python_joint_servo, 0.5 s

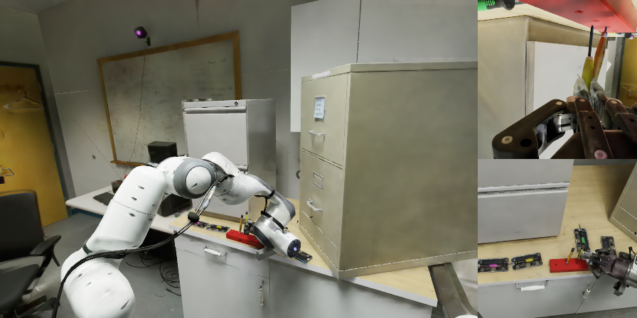R joints -9 36 -12 -108 96 99 -143, 690 27 93, 47 86 -17, -88 48 -1, 12. Camera -193 -564 669, 80 56 -23, 57 -82 -4
arm.servo_j([-0.151, 0.623, -0.215, -1.880, 1.674, 1.725, -2.496])
arm.gripper.move(0.012)

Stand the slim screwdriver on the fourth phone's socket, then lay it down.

arm.servo_j([-0.156, 0.566, -0.303, -1.834, 1.621, 1.832, -2.337])
arm.gripper.move(0.000)
